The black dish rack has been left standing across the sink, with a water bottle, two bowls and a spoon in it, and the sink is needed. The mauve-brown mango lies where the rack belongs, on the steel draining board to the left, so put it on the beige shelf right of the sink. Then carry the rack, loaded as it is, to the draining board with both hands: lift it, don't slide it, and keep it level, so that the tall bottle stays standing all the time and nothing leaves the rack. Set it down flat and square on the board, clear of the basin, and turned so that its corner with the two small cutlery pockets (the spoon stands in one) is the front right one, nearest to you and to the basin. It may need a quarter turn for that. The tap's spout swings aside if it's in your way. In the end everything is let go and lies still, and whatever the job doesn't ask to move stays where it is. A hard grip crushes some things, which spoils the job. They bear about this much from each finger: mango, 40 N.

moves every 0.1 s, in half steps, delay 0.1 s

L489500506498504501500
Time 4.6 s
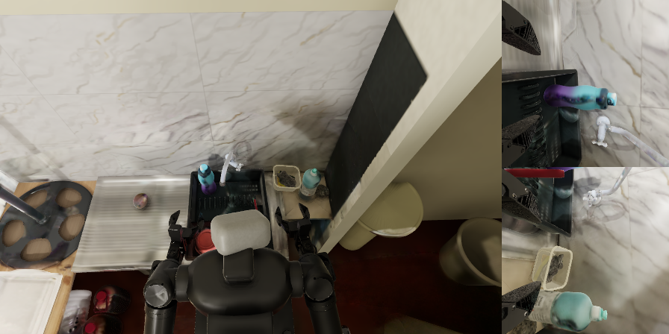C558 R547803389482525595598503518093e570778241 L434807383511528595599500489093e427780236

L478500510497508499500
L454496520496514501500e420504531
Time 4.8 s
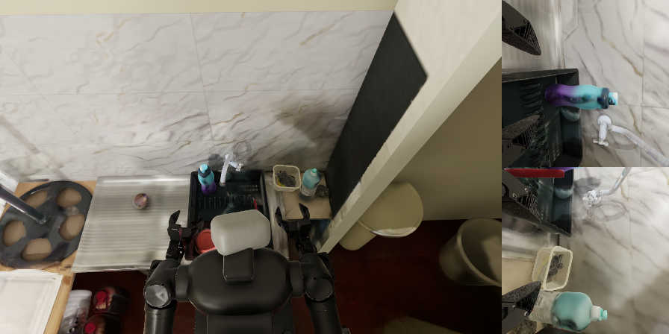C558 R547803389482525595598503518093e570778241 L433807384514529595599499486093e423780237

L435500527492518503500e395502544
L408498539488526508500
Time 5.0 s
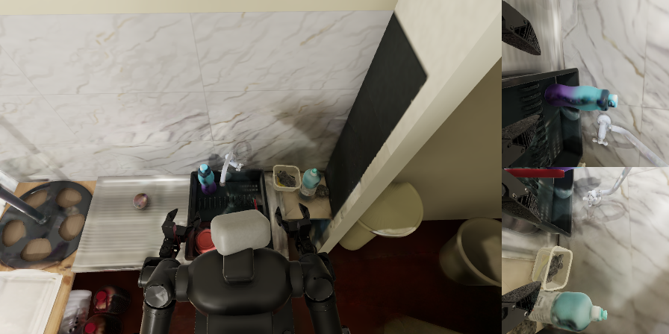C558 R547803389482525595598503518093e570778241 L428808386521532593598497479093e415780241

L390498543486530507500
L364498548485532512500
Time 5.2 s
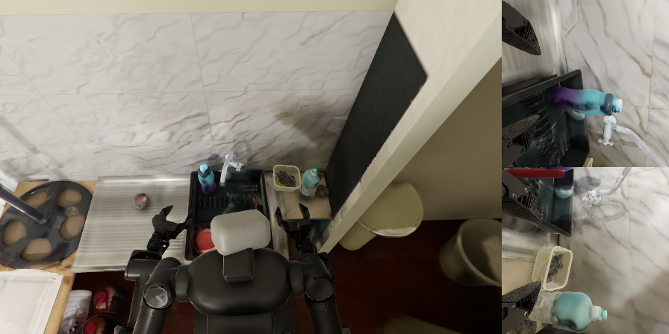C558 R547803389482525595598503518093e570778241 L416809391535539585593497464093e400779251

L355504547482534515500
L352508542481532517500
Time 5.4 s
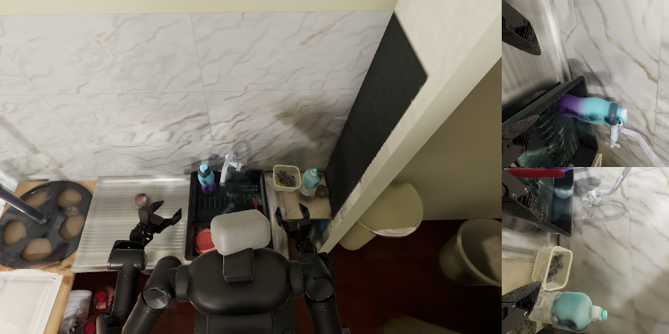C558 R547803389482525595598503518093e570778241 L406809394542544579589498454093e390776258

L354514537480530520500
L355522528476528523500
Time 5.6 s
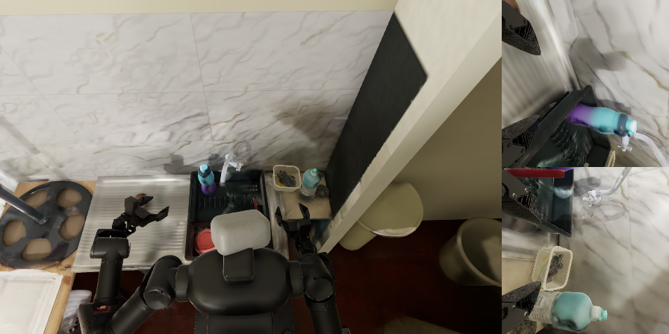C558 R547803389482525595598503518093e570778241 L389811398549555568581500442093e377767271

L359528520473528525500
L369530513473524525500
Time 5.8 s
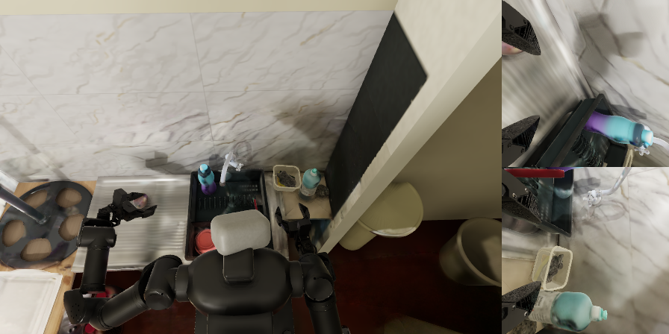C558 R547803389482525595598503518093e570778241 L379813399551563559576500435093e371760279

L376532508473520526500
L399530502476516523500
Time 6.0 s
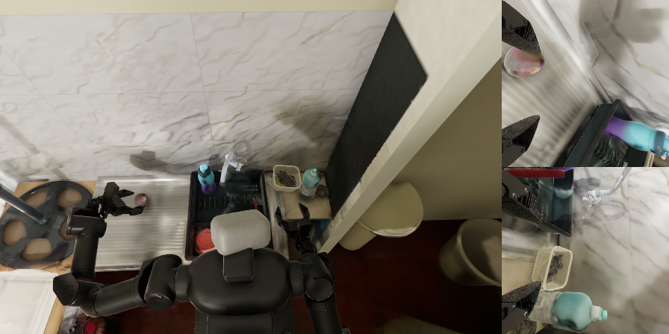C558 R547803389482525595598503518093e570778241 L367817400549572549570501429093e367753289

L417524500481512519500
L448516502488508513500
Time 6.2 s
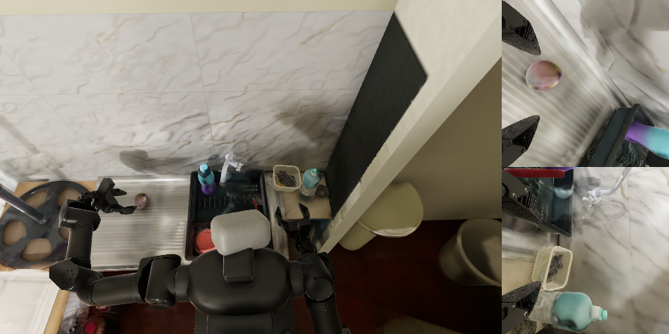C558 R547803389482525595598503518093e570778241 L358819399545579541567501425093e367750296

L467510503492504507500
L486504503
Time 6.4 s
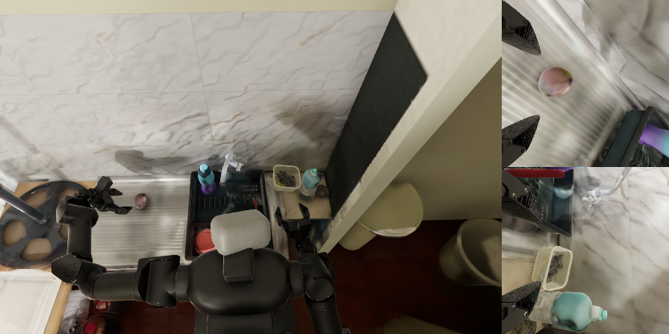C558 R547803389482525595598503518093e570778241 L354821399543582538565500424093e367751300

L495500504
hold
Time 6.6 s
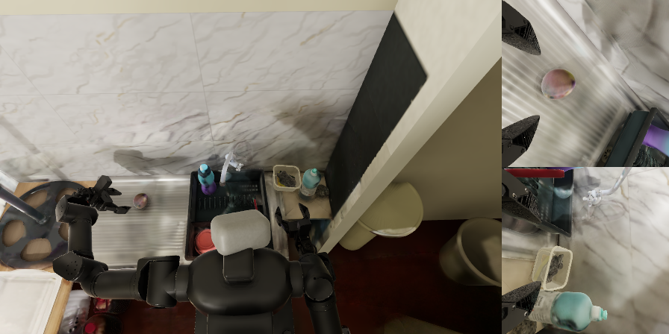C558 R547803389482525595598503518093e570778241 L353821400543582537565500424093e367751301

hold
hold
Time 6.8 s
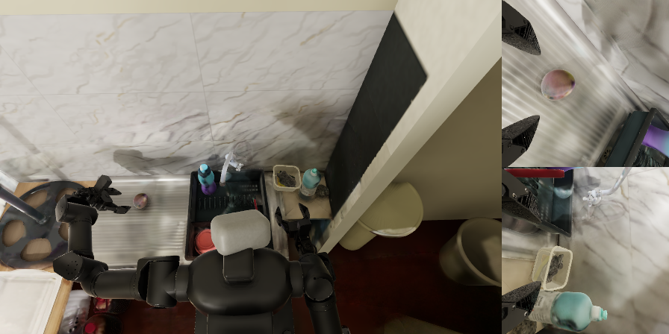C558 R547803389482525595598503518093e570778241 L353821400543582537565500424093e368751301

hold
L506512504
L512522509
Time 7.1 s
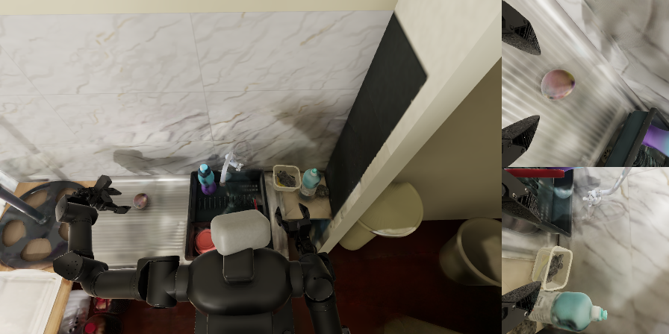C558 R547803389482525595598503518093e570778241 L353821400543582537565500424093e368752302

Re541490507 L524544519
Re552488509 L531560527
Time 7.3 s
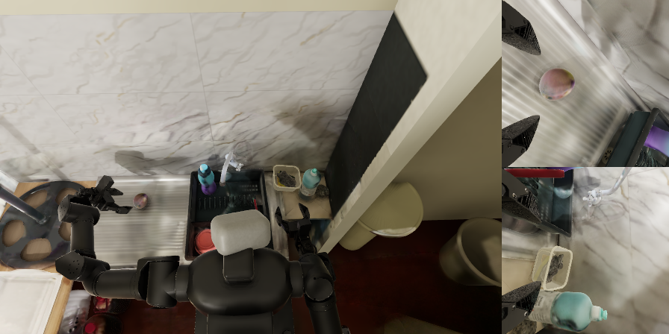C558 R547802389482524595598503517093e574777242 L356827402543582537565500424093e370755304

R497504497 L538568529
L536564530
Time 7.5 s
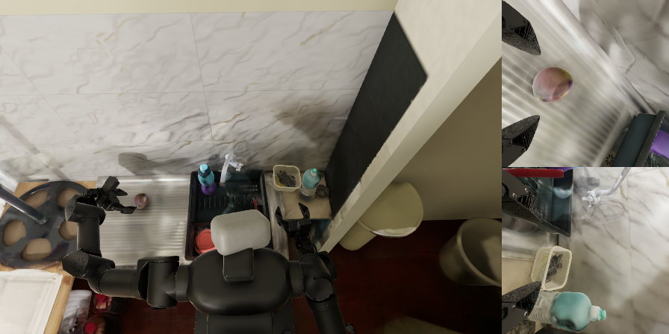C558 R546802389482525595598502518093e575777242 L360834405543582537565500424093e373759307

L528550524
Re540490511 L522536520
